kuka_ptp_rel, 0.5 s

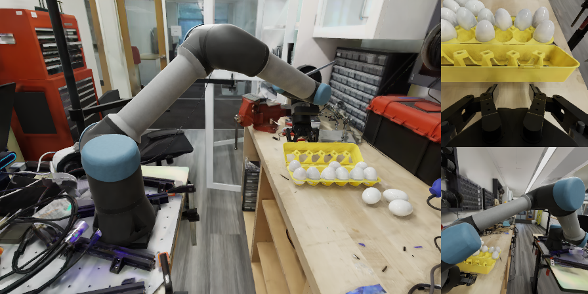R joints -149 -37 60 -88 -122 131, 599 363 38, -4 -64 -77, -100 5 0, 53. Camera 223 -465 455, 4 90 -44, 100 -4 2

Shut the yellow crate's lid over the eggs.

PTP_REL {A1 -3.04, A2 -8.98, A3 5.74, A4 -2.93, A5 3.76, A6 -5.65}
